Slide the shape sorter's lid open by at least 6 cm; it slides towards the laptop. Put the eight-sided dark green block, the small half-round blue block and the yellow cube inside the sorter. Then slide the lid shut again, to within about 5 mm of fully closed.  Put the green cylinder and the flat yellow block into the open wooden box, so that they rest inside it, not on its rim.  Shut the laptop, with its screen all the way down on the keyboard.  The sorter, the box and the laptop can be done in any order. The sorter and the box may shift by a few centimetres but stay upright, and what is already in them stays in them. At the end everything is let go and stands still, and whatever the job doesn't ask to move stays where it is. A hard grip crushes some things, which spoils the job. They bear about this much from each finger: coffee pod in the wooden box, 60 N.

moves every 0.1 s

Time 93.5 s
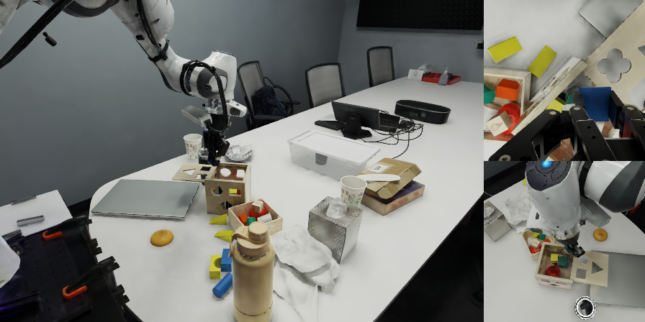C526 R476616476486599492442498582029e426487398

R527526508497497501490
R520530505497498500490
R515533501497498500490
R511533498497499500490
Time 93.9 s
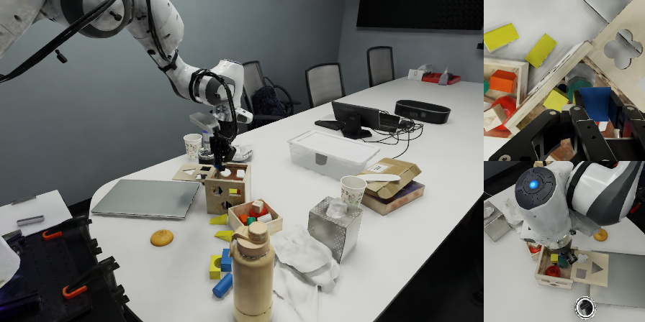C526 R480623479485599492442498581029e429495401

R510530498
R509522498
R509519498
R509517498499498498490
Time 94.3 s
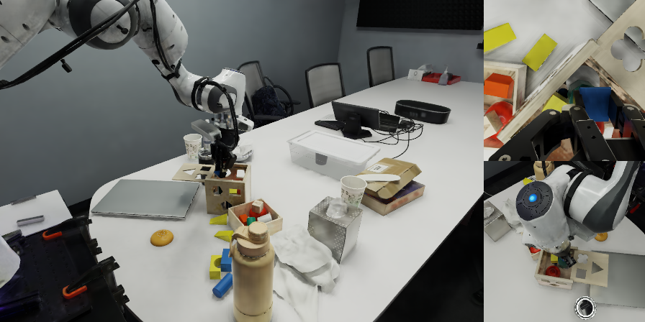C526 R480628478484598491442498582029e430500403

R509517498499498498490
R509517498499498498490
R509517498499498498490
R509517498499498498490
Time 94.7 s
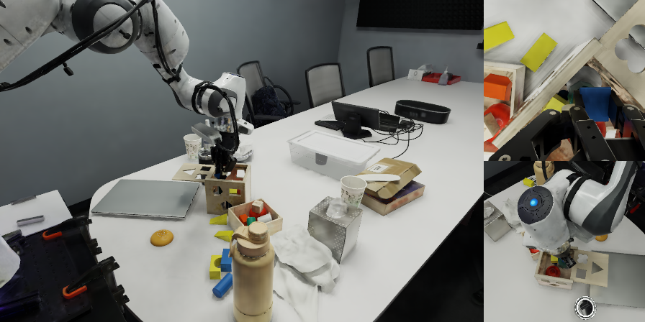C526 R480631478484598491442498581029e431501403

R509517498499498498490
R509514498498498497490
R509511498498499497490
R509508499499499497490
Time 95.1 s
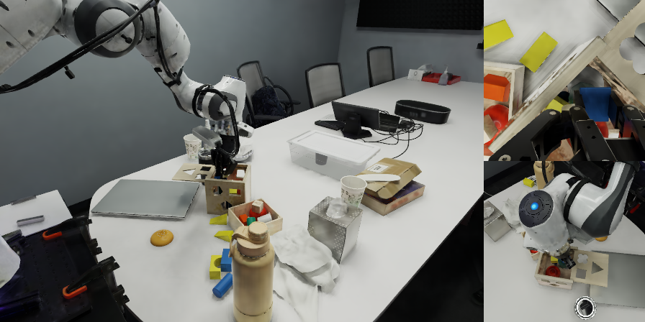C526 R480633478484598491442498581029e431503403

R509507499499499498490
R508506499498499498490
R508507498498499498490
R506506498
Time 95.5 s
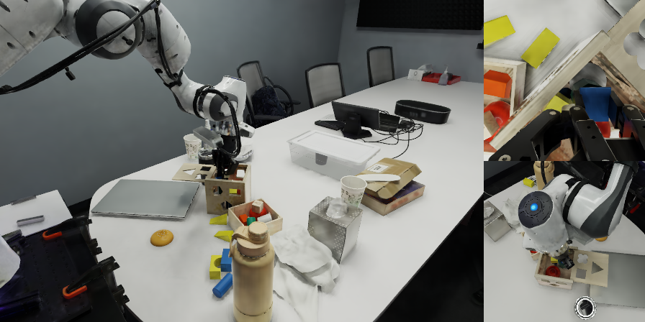C526 R482634478485598491441499581029e432504404

R504505498
R502502499
hold
hold
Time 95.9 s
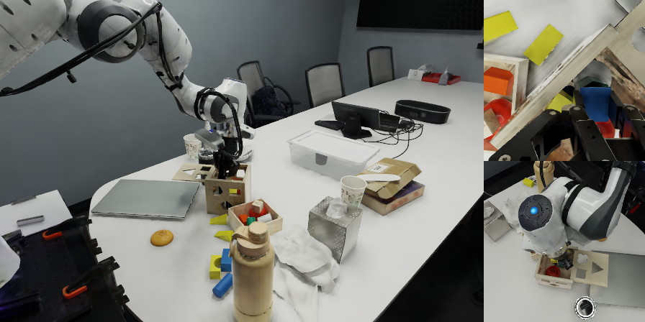C526 R483635478486599490440500580029e432505404

R498498499
R498498498
R498499498
R499499498
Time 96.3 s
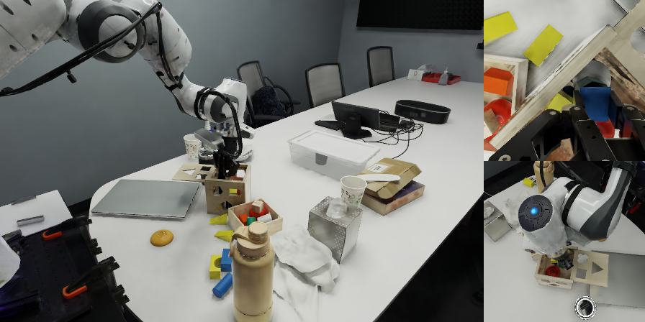C526 R483635478486598490441500581029e432505404

R499498499
hold
hold
hold
R499499499500500500514
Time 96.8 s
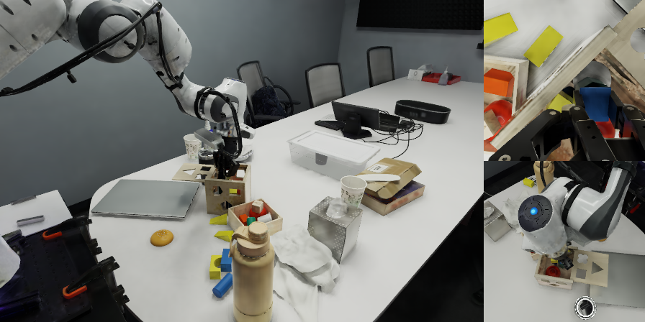C526 R483635478486598489441500581029e432505404

R499499499500500500508
R499499499500500500508
R499498499
R499487499
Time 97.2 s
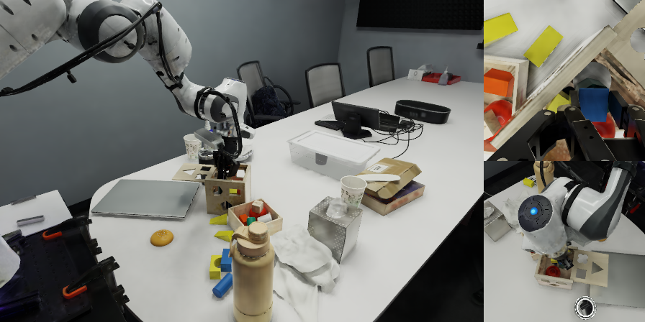C526 R483635478486598489441500581037e432505404

R499476499
R496472500
R492471500
R480475502501503500500
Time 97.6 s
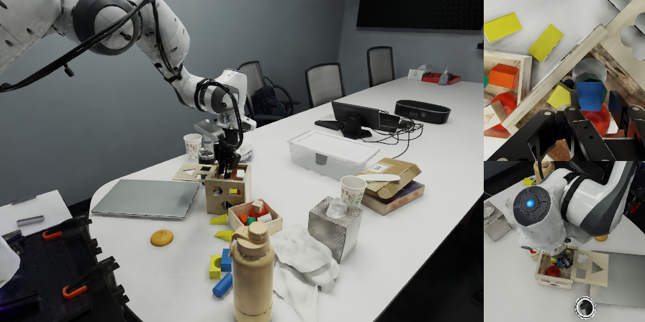C526 R483628479487599489441501581037e430501404

R469479504501506500500
R458484507502513499500
R451487510503518497500
R448492512505523496500
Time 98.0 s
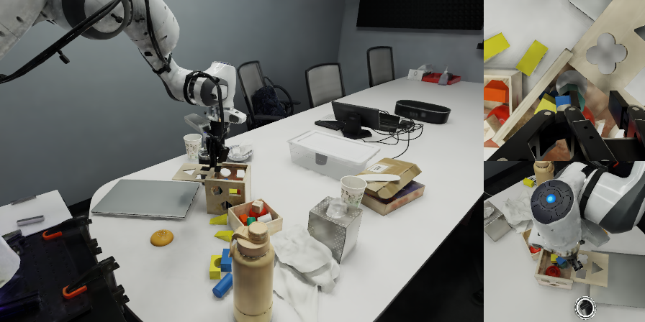C526 R474623482488599490451503587037e426495404

R446494510505525496500
R448497508505527495500
R451498506504528495500
R452499506504528494500
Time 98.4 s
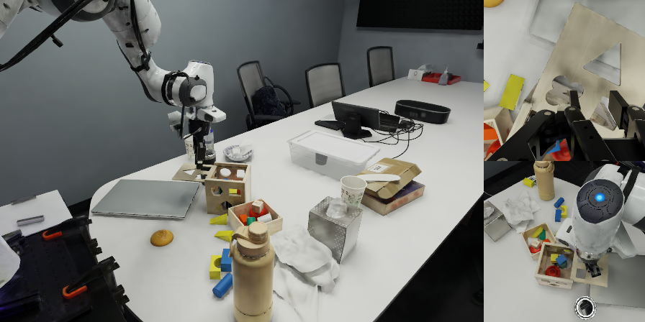C526 R459623487492600495475503597037e419488405

R452499507504528494500
R455499506503526495500
R460499505503523496500
R468499504503520497500
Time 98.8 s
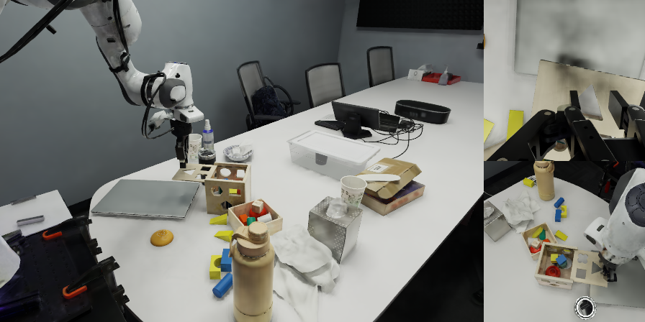C526 R446624490497600497499503600037e410484408

R480499501503514498500
R484499500503510499500
R487499500503508499500
R487499501503507499500
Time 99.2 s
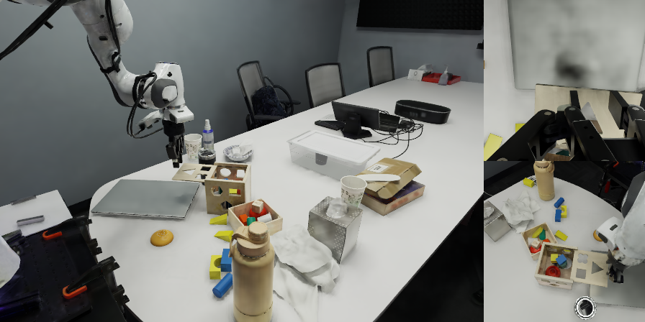C526 R441624491499600498508502600037e407483409

R486499502503506500500
R486500502502505500500
R487500501502504500500
R488500501503504500500
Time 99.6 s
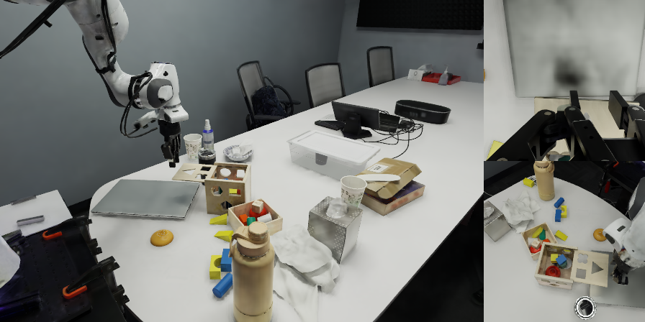C526 R438624492500600497512503599037e404482410

R489500501503504500500
R492499500503503500500
R494499499503502501500
R496499499503502501500
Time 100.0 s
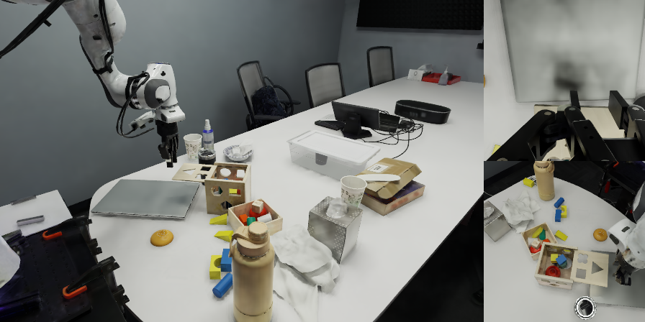C526 R436624492501600498514502599037e403482410

R497499499503502501500
R497499499503502501500
R497499499503502501500
R498499498
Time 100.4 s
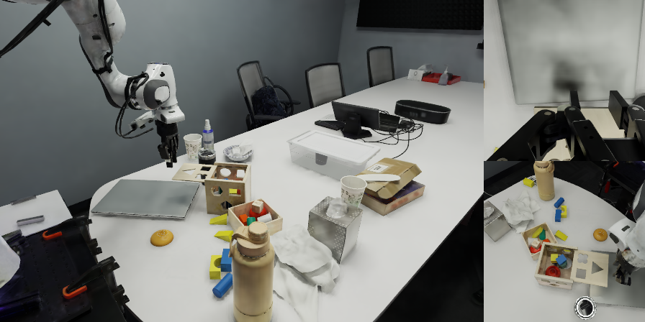C526 R436624492500600499516501599037e403482410

R498499498
hold
hold
hold
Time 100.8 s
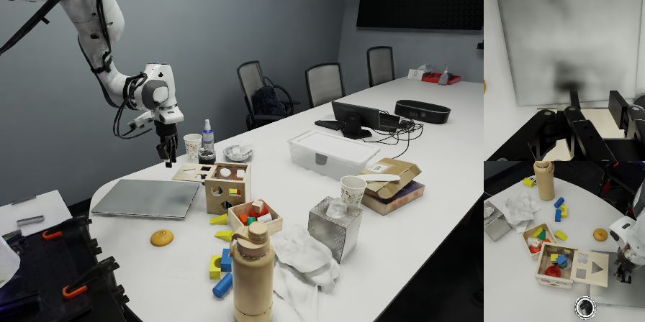C526 R435624491500600500517500599037e403481410

hold
hold
hold
R502510501
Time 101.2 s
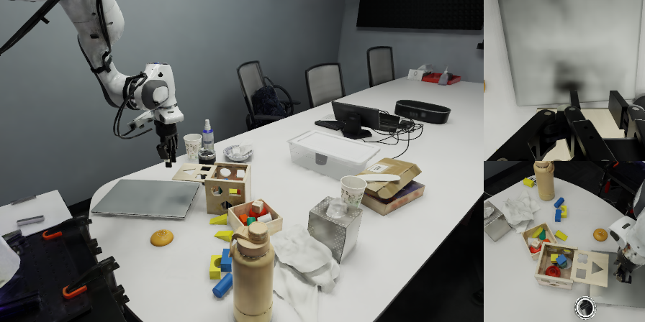C526 R435624491500600500516500599037e403481410

R502520501
R503526501
R504530502
R506526503
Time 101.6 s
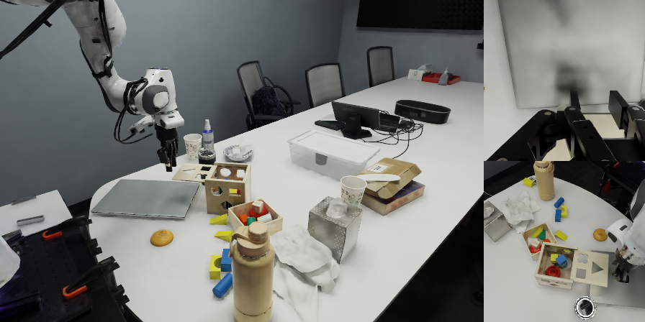C526 R435628490500600500516500599037e404483411

R509520504
R515514505
R520510506
R530508505
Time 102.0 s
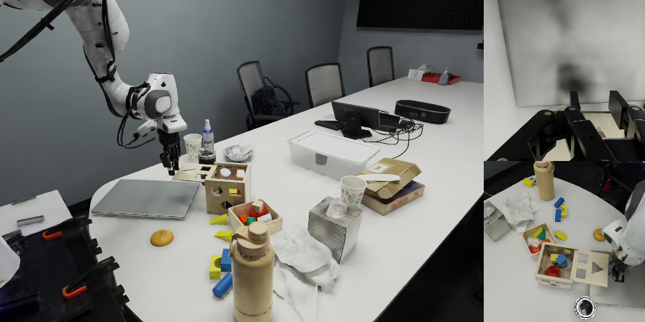C526 R438631489501600500515500599037e405485412

R537508503
R545508500
R549508499
R548508498
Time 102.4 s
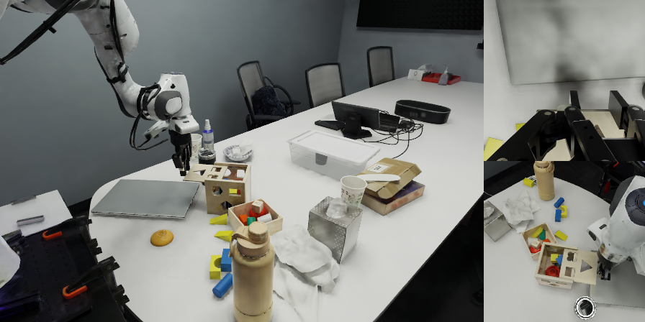C526 R450631488501600501515498599037e409487411

R542508499
R535508501
R523508503
R519508503
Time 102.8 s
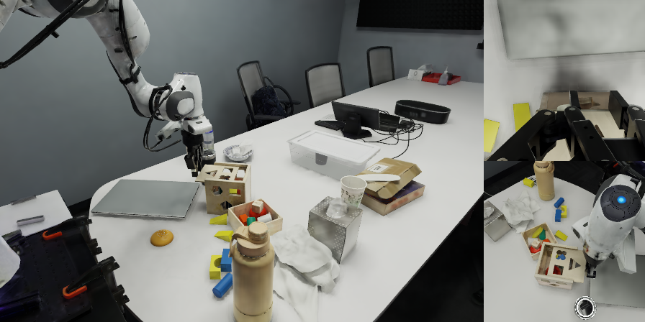C526 R459631487502600502515498599037e413489410

R516508503
R516508503
R517508502
R516508502
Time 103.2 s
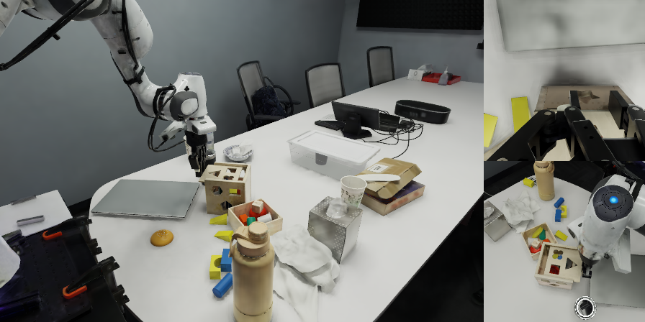C526 R462631487502600501515498599037e415490410

R516508502
R515508501
R514507502
R511507502
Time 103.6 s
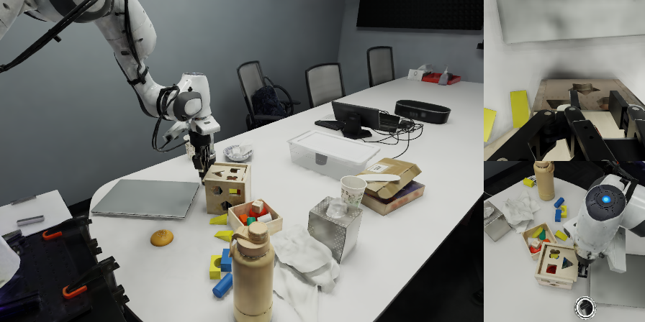C526 R465631486502600501515498599037e416491409

R508507502
R506507503
R505507503
R505507503
R505508502
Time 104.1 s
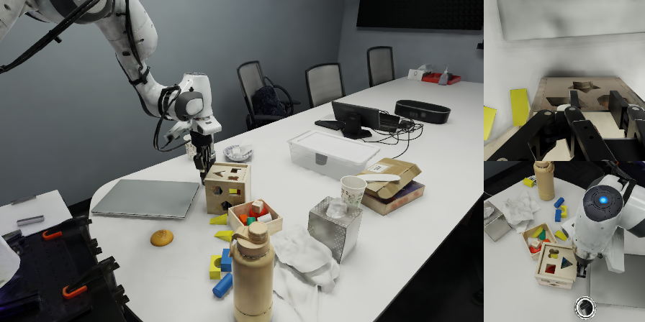C526 R466631486501600501515499599037e416491410

R504507503
R503505503
R502503503
R501501502
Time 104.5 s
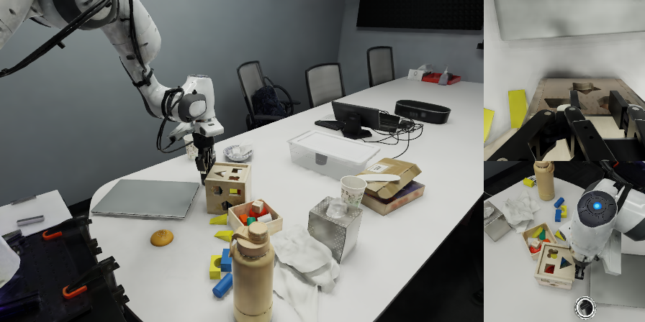C526 R467633487500600500516500599037e418494410

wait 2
R500498499
R500498499
R500498499
R500498499
R500498499
R500498499
R500498499
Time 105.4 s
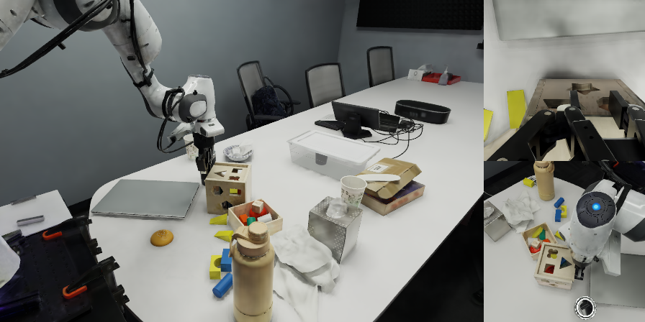C526 R467633487499600500516500599037e418494410

R493492500499499499540
R486485502499499499540
R478475503499499499540
R470468502499500500538
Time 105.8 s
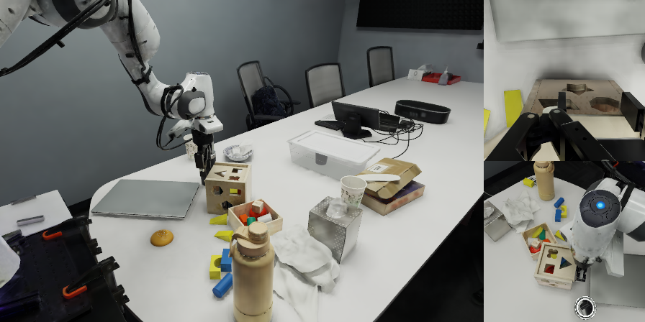C526 R466630490500600501514499599064e416492410

R468461499498501500529
R468456496498502500519
R470448494498503500509
R471441493498503500500
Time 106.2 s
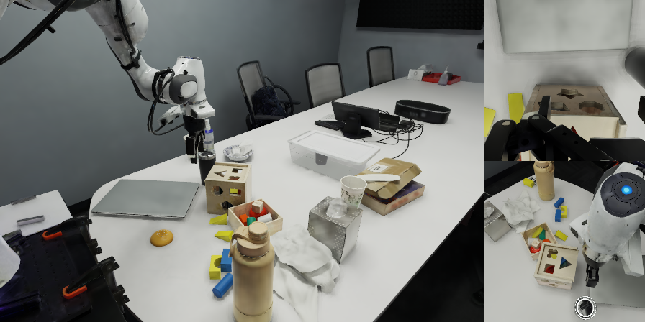C526 R459618492500600501513499599088e412484407

R472436492498503500500
R472434491498503500500
R477453490498504500500
R482473490499504500500
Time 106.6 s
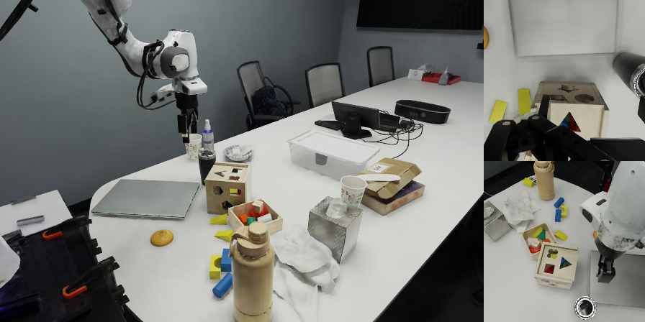C526 R454600493500600501513499599088e407475401

R487492490499504500500
R490502490499503500500
R491505492499503500500
R492503494499503500500
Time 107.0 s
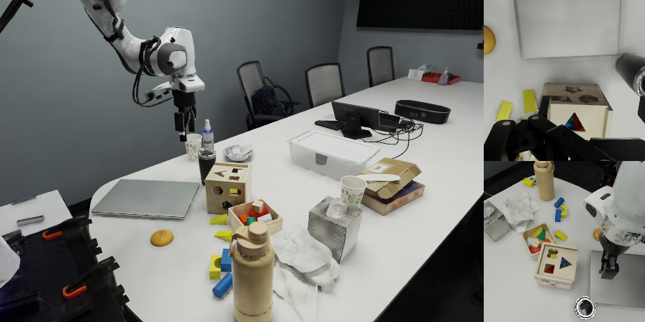C526 R453599491499600500514500599088e405473400

R494501497
R496498499
R499497500
R501498500
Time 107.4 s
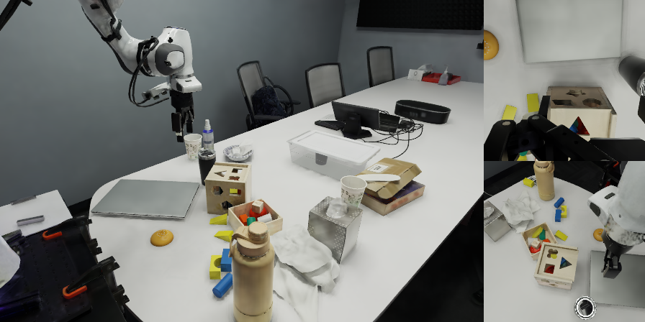C526 R451599490499600499516501599088e405472400

R502499500
R502501500
R501502501
R501502501
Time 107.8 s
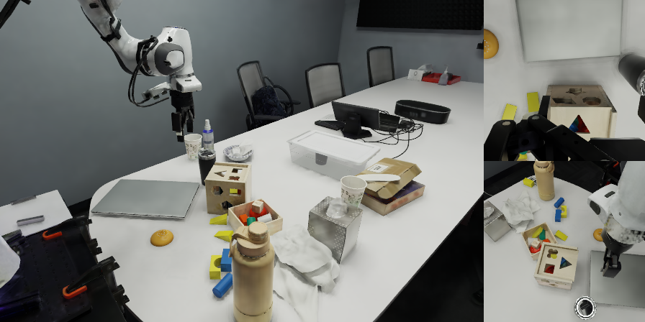C526 R451599490500600500516500599088e404472399

hold
hold
hold
hold
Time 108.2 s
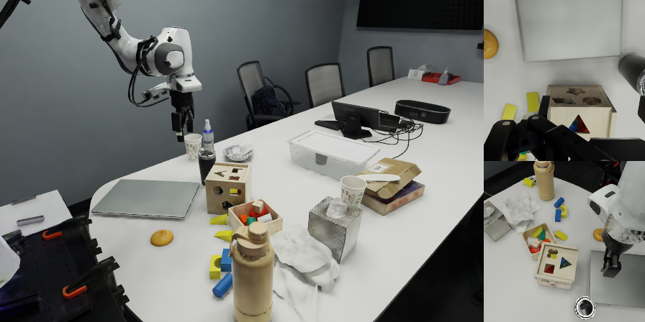C526 R451599490500600500516500599088e404472399

hold
hold
hold
hold
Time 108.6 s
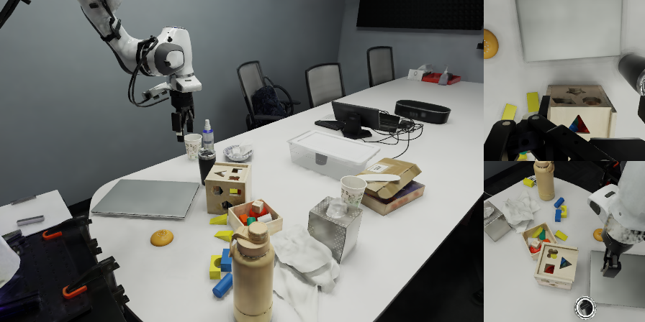C526 R451599490500600500516500599088e404472399

hold
hold
hold
hold
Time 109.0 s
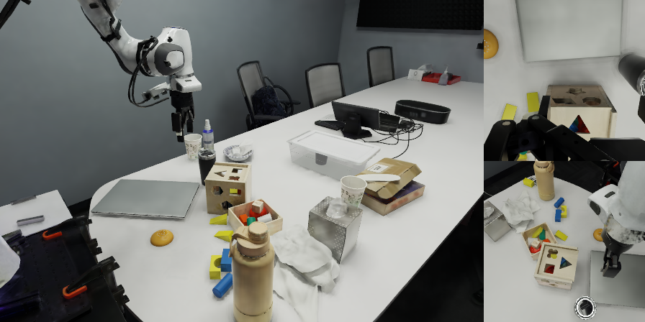C526 R451599490500600500516500599088e404472399

done
